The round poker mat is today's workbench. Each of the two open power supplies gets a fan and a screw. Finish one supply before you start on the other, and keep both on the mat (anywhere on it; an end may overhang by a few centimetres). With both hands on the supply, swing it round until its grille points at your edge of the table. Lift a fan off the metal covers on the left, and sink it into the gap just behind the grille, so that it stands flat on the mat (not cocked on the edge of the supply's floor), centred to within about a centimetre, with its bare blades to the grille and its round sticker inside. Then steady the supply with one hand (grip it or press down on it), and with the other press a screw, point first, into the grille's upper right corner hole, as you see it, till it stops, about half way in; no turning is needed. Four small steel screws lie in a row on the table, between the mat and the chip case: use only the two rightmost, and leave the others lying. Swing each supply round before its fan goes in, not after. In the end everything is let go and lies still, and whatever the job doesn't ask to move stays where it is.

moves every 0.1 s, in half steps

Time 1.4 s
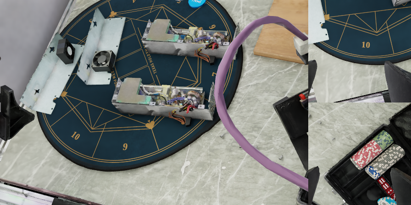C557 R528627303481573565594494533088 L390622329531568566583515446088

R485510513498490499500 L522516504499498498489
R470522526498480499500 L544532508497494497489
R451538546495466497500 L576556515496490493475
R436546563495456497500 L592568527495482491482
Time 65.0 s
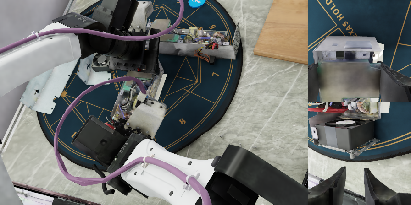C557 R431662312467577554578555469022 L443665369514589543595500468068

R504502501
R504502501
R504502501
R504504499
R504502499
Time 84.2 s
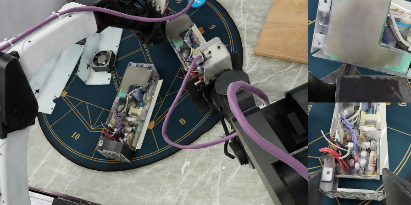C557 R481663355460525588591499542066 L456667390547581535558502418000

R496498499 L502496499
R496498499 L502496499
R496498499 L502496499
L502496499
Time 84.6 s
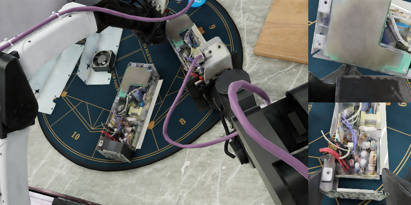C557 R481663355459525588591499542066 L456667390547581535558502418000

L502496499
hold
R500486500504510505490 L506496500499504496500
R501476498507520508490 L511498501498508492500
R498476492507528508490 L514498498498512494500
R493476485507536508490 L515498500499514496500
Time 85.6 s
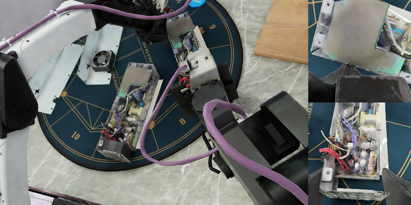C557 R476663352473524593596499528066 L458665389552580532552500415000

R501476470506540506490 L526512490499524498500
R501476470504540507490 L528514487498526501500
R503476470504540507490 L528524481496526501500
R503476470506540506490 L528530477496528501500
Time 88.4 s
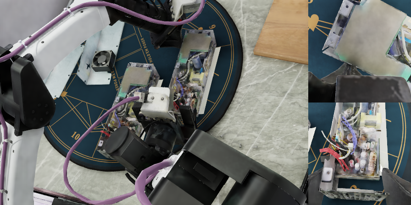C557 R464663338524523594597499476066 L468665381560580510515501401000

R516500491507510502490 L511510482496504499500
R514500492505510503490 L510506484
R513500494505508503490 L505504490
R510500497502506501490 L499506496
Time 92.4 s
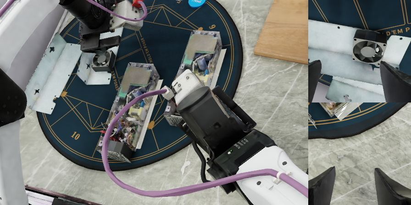C557 R488658321479571568580472553047 L417655389509598518490519402076

R519516459452420479493 L451554482483510541500
R522522456449422478488 L467552481481508535500
R525530453447422476493 L475548480481506529500
R524536449445426477489 L485530477484506522500
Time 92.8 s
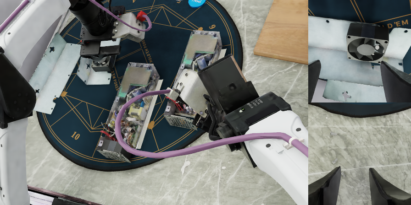C557 R494658320472585545556476579034 L412662389496599514487513402078

R526532446448430480494 L491514478488506514500
R524528447451436483491 L496506478490506509500
R522524449454442487495 L495506476490506509500
R519526452459450489493 L496508478490506507500
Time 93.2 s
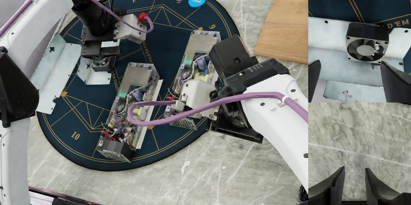C557 R499661318475594521531487594024 L412662390494599514487513402078

R516530456462456493500 L495508476490506507500
R507536460470468497500 L496508480490506507500
R500540466477478501500 L495508485491504505500
R494530473483486505500 L497508489493502504500
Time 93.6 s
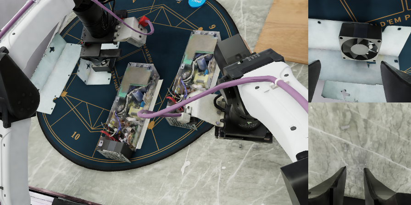C557 R502665315479597508516495599021 L412662387492599511485509402078

R491520476485492507500 L496508495
R491516476488496508500 L498506501
R490516474486498508500
R490516474486498508500
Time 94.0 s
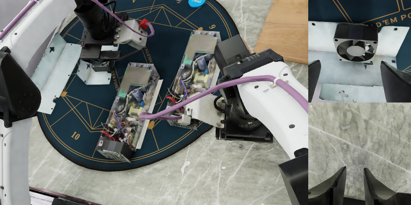C557 R502666315478597507514496599021 L411663386491599509484507402078

R490514474486500508500
R491514476487500506500 L501496504
R494510481491500505500 L501496504
R496504487492500502500 L501496502
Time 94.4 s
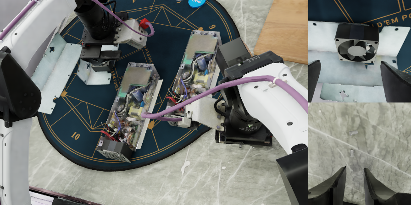C557 R501668314476597504513499599021 L411663387491599509484507402078

R498500492
hold
hold
R501496504
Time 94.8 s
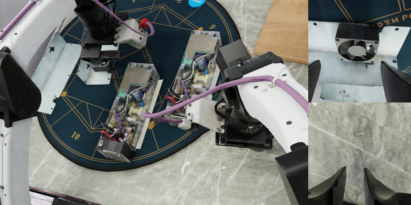C557 R501668312475597501513502599021 L411663387491599509484508402078

R500496506
R500496506
R500496506
R500496506
R500496506
R501498504
hold
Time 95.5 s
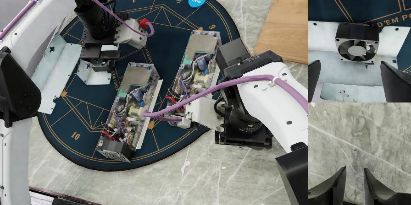C557 R501668312475597502513502599021 L411663387491599509484508402078

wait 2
R502508501 L500506494
R504516501 L503512489497500503500
R506520500502498499500 L503520491495500504500
R508524498 L506516500497498505500
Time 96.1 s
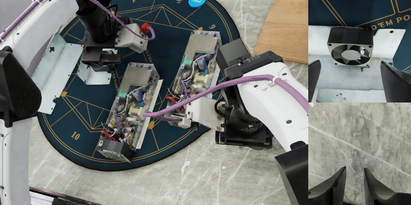C557 R501668312475597502513502599021 L411665385489599507484505401078

R508526498 L506528500495498506500
R504526499 L505538503494498506500
R502524499 L502542499492498507500
R502524499 L502536499492498507500
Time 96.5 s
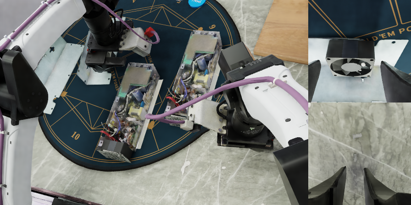C557 R501671312475597502513502599021 L411670385487599504484502401078

R504524499 L502522499495498506494
R504522499 L504512499497498503494
R503522497 L504506499499498502495
R503520497 L506504498
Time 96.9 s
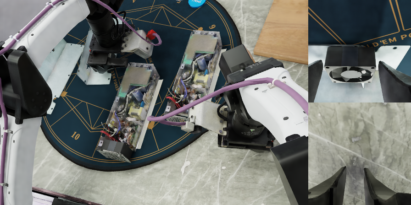C557 R501672313475597502513502599021 L411672386485599503484500401072

R503518497 L504504499
R503514497 L504504499
R503512497 L504506499
R503512497 L504506499
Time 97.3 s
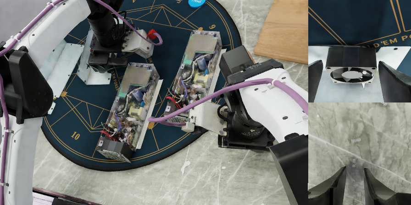C557 R501673313475597502513501599021 L411672386485599503484500401072

R503512495 L501504498
R503510495
R501506498
hold
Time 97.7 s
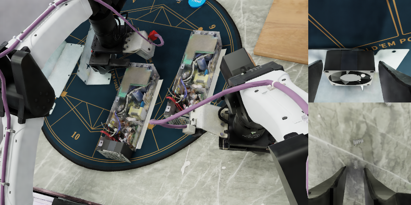C557 R501674312475597502513502599021 L411673385485599502485499401072

hold
R496488501 L501498502500500500470
R492474502 L501498502500500500470
R493474504 L500500500500500500478
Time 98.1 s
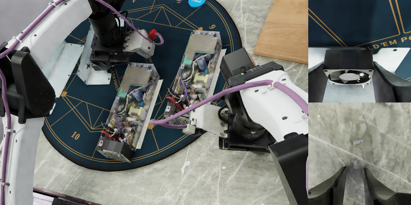C557 R501674312475597502513501599021 L412672386485599502485500401054

R494474506 L499504498498500501489
R495482504 L500494492499500498489
R496490501 L502482485501500496489
R496496501 L503466474503498489490
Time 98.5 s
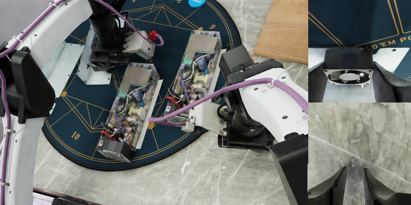C557 R501673313475597502513501599021 L411672385484599502485500401054

R496498501 L505448467507496481490
R496502499 L509440462511492467490
R498506499 L514434471520486456490
R498508499 L517434472525480444490
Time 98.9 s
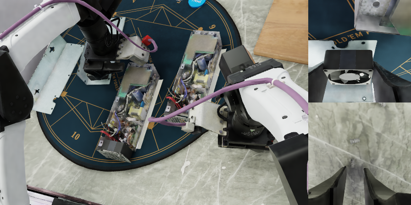C557 R501673313475597502513501599021 L410669375492600500488499401054

R497510497 L516438476527476437490
R498506499 L513444475529472431490
R498502499 L517446474530470426490
L520446475531470422490
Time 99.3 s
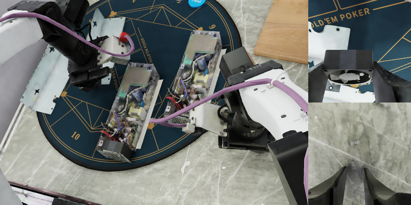C557 R501674313475597502513501599021 L408664366517598507503507400054

L522444483532470419490
L520446490533470417490
L515450493533472417490
L512452498534472419490
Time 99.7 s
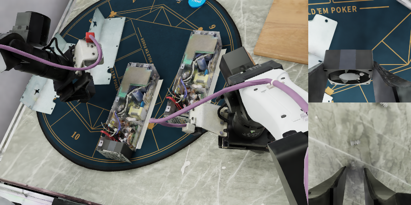C557 R501674313475597502513501599021 L406661358544587521525511404054

L509450503536474418490
L505448509536474418490
L499448511538476418490
L495444512538478419490
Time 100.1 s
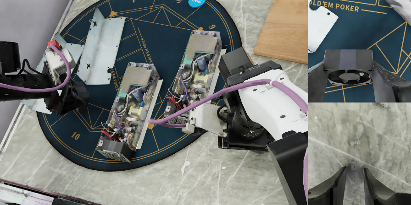C557 R501674313475597502513501599021 L402661355563568538547507412054

L495442512541480423490
L495440512541484429490
L495440512543486435490
L498456513541492448490
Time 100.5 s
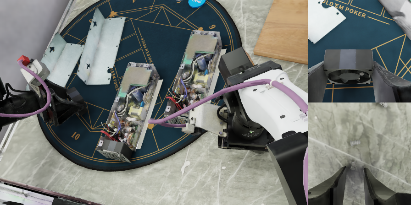C557 R501674313476597502513501599021 L398662353572543554562496421054

L500472515538496459490
L507486515534502473490
L507498515528506483490
L506484513527506492490
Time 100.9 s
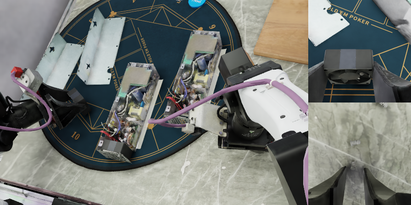C557 R501674313476597502513501599021 L399664354575530559564493423054

L504480505522506496490
L502480499516504497490
L503480497514504498490
L503482497514506498490
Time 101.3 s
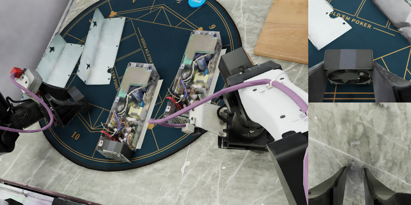C557 R501674313476597502513501599021 L399664356575527560564496423054

L503484495512506498490
L501484498512504498490
L502486499510504499490
L502488501508502500490
